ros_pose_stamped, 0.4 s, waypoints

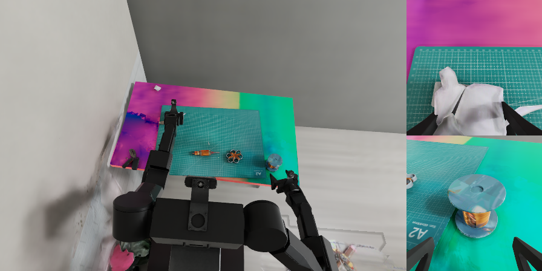R 342 -386 50, 88 29 -38, 30 -95 -1, 84. L 663 180 40, 71 2 -70, 3 -100 0, 54. Camera -159 -8 1228, 51 1 -86, 7 -100 2
right_pose: {position: {x: 0.3421, y: -0.3857, z: 0.0504}, orientation: {x: -0.821, y: -0.124, z: -0.550, w: 0.090}}
right_gripper: {position: 0.0839}
left_pose: {position: {x: 0.6633, y: 0.1802, z: 0.0398}, orientation: {x: -0.922, y: -0.014, z: -0.388, w: 0.005}}
left_gripper: {position: 0.0542}

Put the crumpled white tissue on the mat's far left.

right_pose: {position: {x: 0.3421, y: -0.3855, z: 0.0503}, orientation: {x: -0.820, y: -0.126, z: -0.551, w: 0.089}}
right_gripper: {position: 0.0850}
left_pose: {position: {x: 0.6614, y: 0.1667, z: 0.0234}, orientation: {x: -0.924, y: -0.008, z: -0.382, w: 0.005}}
left_gripper: {position: 0.0523}
